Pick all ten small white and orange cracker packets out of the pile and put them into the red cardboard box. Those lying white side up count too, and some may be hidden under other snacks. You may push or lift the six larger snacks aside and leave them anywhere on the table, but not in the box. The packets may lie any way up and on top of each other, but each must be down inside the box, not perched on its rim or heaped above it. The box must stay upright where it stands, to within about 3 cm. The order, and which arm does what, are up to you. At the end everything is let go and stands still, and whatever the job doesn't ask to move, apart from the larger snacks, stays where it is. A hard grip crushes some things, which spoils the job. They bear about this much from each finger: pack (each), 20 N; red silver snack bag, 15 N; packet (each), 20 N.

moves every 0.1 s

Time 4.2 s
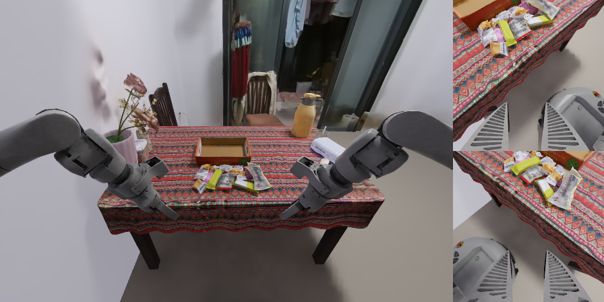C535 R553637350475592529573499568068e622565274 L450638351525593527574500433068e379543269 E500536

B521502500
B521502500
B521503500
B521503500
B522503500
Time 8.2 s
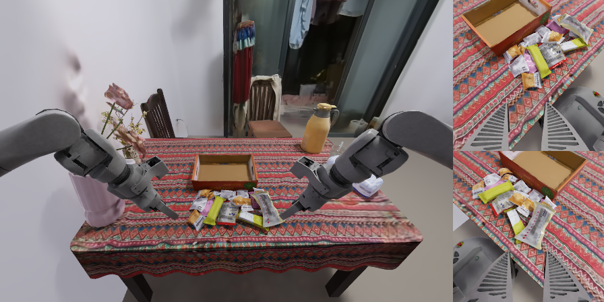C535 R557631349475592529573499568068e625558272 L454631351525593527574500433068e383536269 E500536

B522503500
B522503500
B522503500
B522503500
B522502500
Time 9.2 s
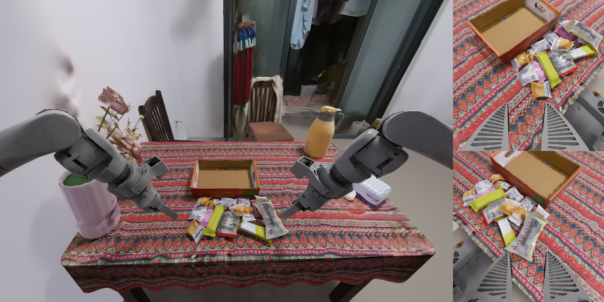C535 R555633352475592529573499568068e623561275 L452634354525593527574500433068e380539272 E500536

B522503500
B522503500
B522503500
B517503500
B512502500
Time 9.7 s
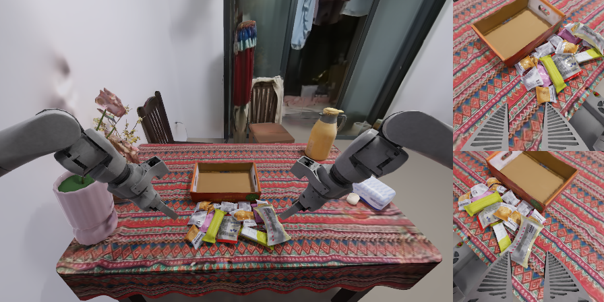C535 R555635351474592529573499569068e624563274 L452636351525593528575500434068e382541269 E500536

B507502500
hold
hold
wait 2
L503501499500506500500
L505502498500511501500
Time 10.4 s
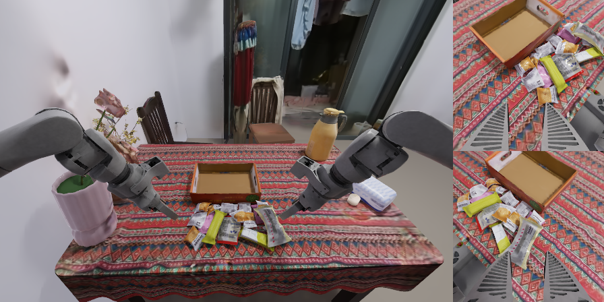C535 R557635352474592529572499569068e626563277 L454636353526593526571500430068e384540271 E500536

L512504494499522501500
L516505495499531502500e504481517
L520502497499539502500e506483523
L522499499500544503500e509489527
L522500498501547503500e512495530
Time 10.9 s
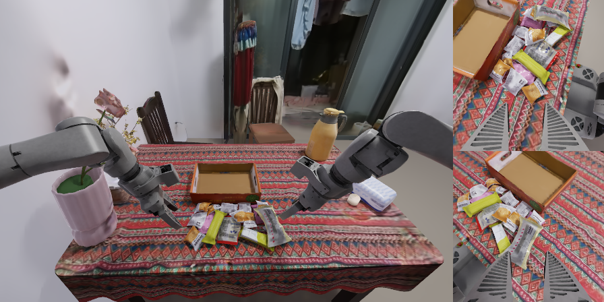C535 R557635352474592529572499569068e626563277 L461642349532594508530498405068e386537279 E500536

L523502496501548504500e515499532
L522501498501544503500
L523502500502540502500
L522504499502538502500
L522505497502536502500
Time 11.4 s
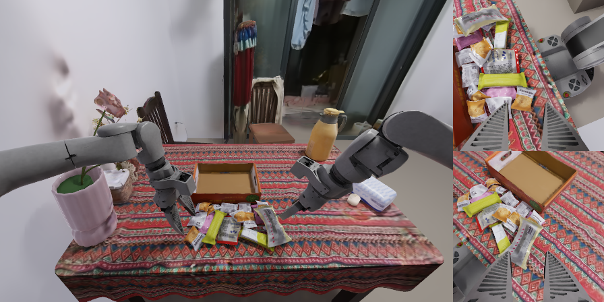C535 R557635352474592529572499569068e626563277 L471645345524596488459499409068e395538293 E500536

L518504498501526501500e520489525
L513498503502518500500
L508495506502509499500
L503498502501503500500
hold
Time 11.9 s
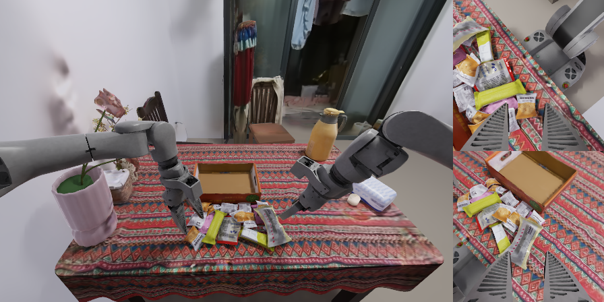C535 R557635352474592529572499569068e626563277 L475646345520597485441500420068e400536300 E500536

hold
hold
hold
L501508499
L501516499
L501532498
